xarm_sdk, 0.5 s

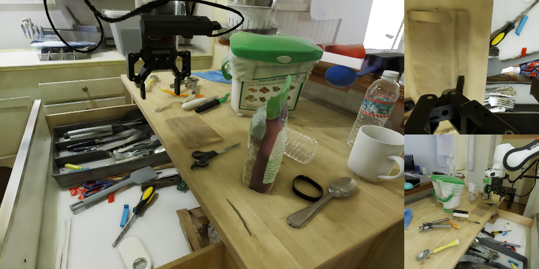R 484 -141 113, 0 0 -100, -97 25 0, 81. Camera 190 -602 307, 60 64 -48, 74 -67 5
arm.set_servo_cartesian([484.1, -141.4, 112.6, 180.0, -0.1, -104.2])
arm.set_gripper_position(780)

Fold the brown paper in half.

arm.set_servo_cartesian([486.4, -141.7, 112.3, 179.9, 0.0, -104.2])
arm.set_gripper_position(775)
